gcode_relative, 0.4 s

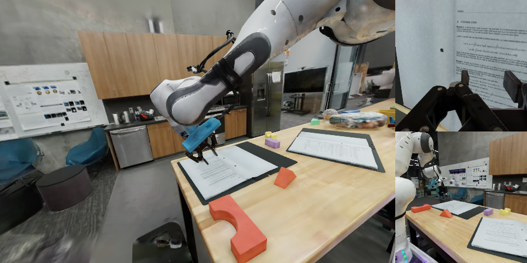R 554 194 90, -9 -48 -87, 12 86 -49, 45. Camera 152 499 369, 81 -51 -30, -56 -82 -10

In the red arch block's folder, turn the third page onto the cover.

G91 G1 X2.4 Y48.6 Z-0.9 A-3.1 B0.8 C0.3 S44.9
